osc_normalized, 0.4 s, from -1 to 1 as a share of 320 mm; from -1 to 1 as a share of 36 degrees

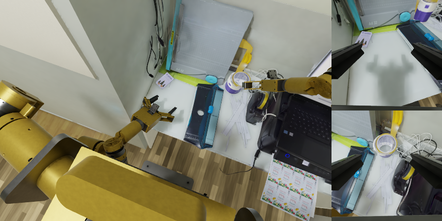R 555 -235 223, 45 22 -87, 43 -90 0, 91. L 379 107 115, 79 -21 -58, -26 -97 1, 91. Camera 18 -27 989, 34 13 -93, 36 -93 0

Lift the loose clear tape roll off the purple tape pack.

[0.193, 0.022, -0.151, 0.013, 0.014, 0.001, -1.00, 0.000, 0.000, 0.000, 0.000, 0.000, 0.000, -1.00]
